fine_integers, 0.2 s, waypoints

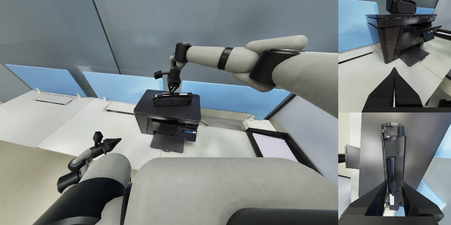R 570 47 344, 0 16 -99, 100 7 1, 33. L 336 352 157, 69 -67 -26, -69 -72 0, 0. Base. Camera 61 60 667, 70 0 -71, 0 -100 0
56988,4660,34369,-20627,-22237,-1769,3284,33638,35153,15657,20275,-8174,15505,0,0,0,0

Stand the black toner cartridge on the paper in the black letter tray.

56942,4651,33726,-20610,-22239,-1745,3400,33621,35138,15638,20269,-8184,15495,0,4,-2,-2
